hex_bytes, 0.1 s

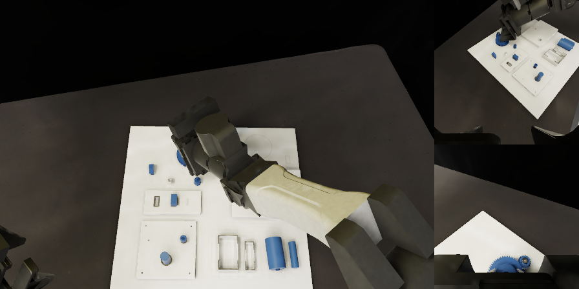R -38 709 348, -53 55 65, 77 0 63, 30. L -264 575 95, 51 69 52, 72 0 -70, 74. Camera 744, 2 89 46, 100 -3 0

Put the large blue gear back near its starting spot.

8588257A57F57F0805FFF800800800800800800000
